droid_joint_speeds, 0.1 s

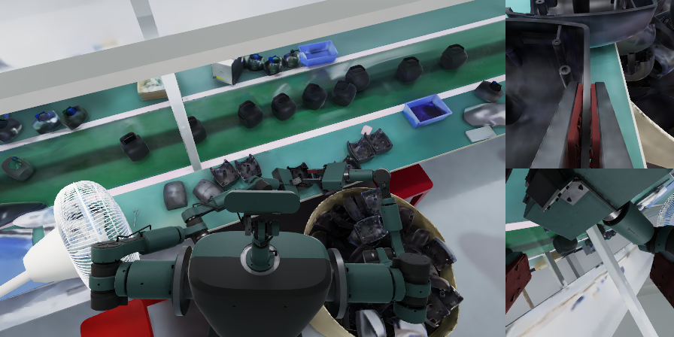R joints 148 -79 76 83 77 -80 -26, 448 -206 189, 16 91 -39, -80 35 49, 70. L joints -141 -124 142 -34 -36 28 36, 462 -205 45, 19 -79 -58, -96 -27 6, 3. Camera -103 18 1305, 46 0 -89, 2 -100 0

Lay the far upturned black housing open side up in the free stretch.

[0.00, 0.00, 0.00, 0.00, 0.00, 0.00, 0.00, 0.19, -0.01, -0.02, 0.01, 0.04, 0.07, -0.02, -0.13, 0.70]
